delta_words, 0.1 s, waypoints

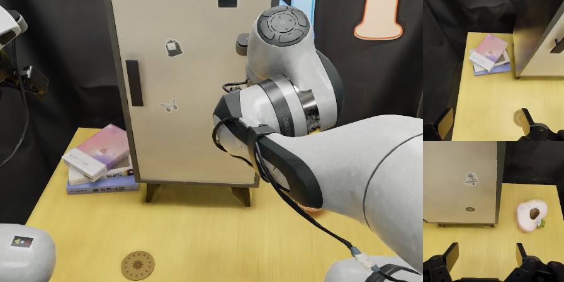R 110 531 711, 5 82 57, 100 -2 -6, 79. L -395 500 720, 6 87 49, 100 -2 -7, 90. Camera 1080, 0 65 76, 100 0 0

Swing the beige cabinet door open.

R left 53 up 2 away 23 tipnear 2 cw 1 tipleft 2 open 1
